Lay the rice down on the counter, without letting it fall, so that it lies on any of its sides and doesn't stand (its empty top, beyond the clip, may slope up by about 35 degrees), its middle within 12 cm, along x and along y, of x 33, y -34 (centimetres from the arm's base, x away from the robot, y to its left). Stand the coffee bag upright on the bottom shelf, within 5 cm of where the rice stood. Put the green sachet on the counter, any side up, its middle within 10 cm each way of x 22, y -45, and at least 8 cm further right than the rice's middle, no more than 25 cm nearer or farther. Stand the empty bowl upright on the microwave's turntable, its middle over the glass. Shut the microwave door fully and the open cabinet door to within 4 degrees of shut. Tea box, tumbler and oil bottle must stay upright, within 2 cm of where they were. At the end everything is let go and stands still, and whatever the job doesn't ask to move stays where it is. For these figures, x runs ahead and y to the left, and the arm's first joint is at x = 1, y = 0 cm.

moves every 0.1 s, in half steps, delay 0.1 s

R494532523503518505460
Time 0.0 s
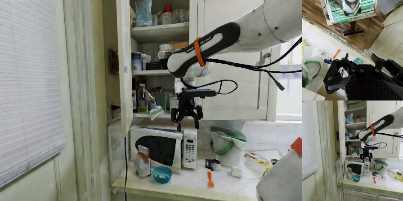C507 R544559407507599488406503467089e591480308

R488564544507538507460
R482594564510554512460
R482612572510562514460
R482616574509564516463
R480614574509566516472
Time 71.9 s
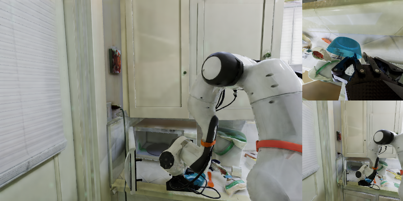C507 R554638455542561567410520538032e569496370

hold
hold
hold
hold
hold
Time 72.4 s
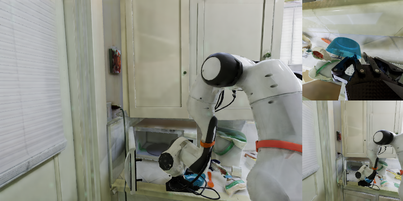C507 R554638455542560568410520538032e569496370

hold
R502498500498500500468
R502500500498500500468
R502500500498500500470
R502500498498500500480
R500500498498500500489
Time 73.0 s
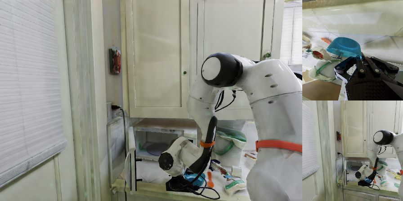C507 R554638455542560568410520539009e569496370

R500500498498500500493
R500500498498500500493
R500500498498500500493
hold
hold
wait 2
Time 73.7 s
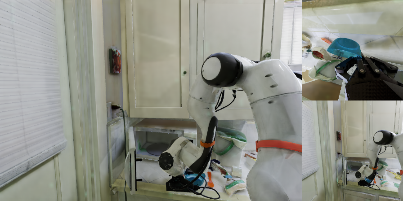C507 R554638455542560568410520538007e569496370

R498470498
R496438497
R466418510500488500493
R436404518502476500493
R402416524504462501493
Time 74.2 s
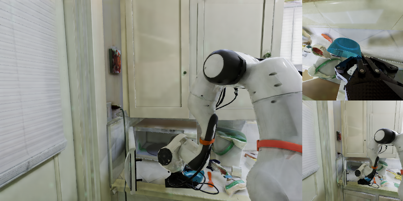C507 R551633456541561568409521536007e569494368

R381434529504454501493
R367450534504448501493
R360460541502446498493
R355466544502444498493
R351468547502444498493
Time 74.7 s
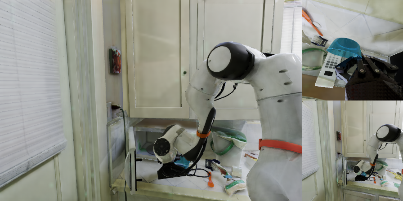C507 R529621462519561577402520509007e569491363

R392484535502460500493
R434498524502476500493
R467508512502488500493
R482510507500492500493
R485506503
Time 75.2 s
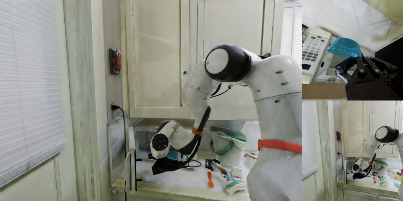C507 R515618467505560580402520491007e568492365

R487504504
R491502504
R493502503
hold
hold
